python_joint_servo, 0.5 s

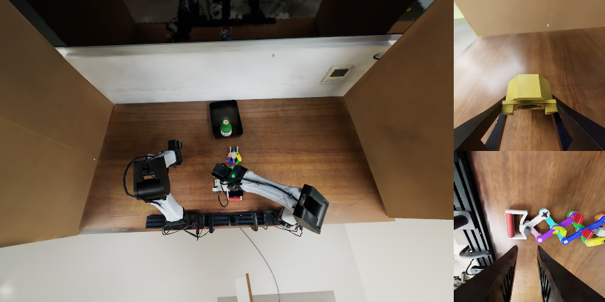R joints 59 93 65 -62 2 -32, 147 -10 102, 3 -2 -100, 100 3 3, 29. L joints 7 110 52 -28 -60 -81, 279 432 56, -9 86 -50, 100 5 -8, 61. Camera 28 26 910, 37 0 -93, -4 -100 -1
right.servo_j([1.024, 1.627, 1.130, -1.074, 0.042, -0.554])
right.gripper.move(0.029)
left.servo_j([0.128, 1.921, 0.903, -0.487, -1.054, -1.408])
left.gripper.move(0.061)

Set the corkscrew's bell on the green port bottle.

right.servo_j([1.027, 1.444, 0.960, -0.855, 0.179, -0.375])
left.servo_j([0.029, 1.815, 1.127, -0.919, -0.866, -1.592])
left.gripper.move(0.020)
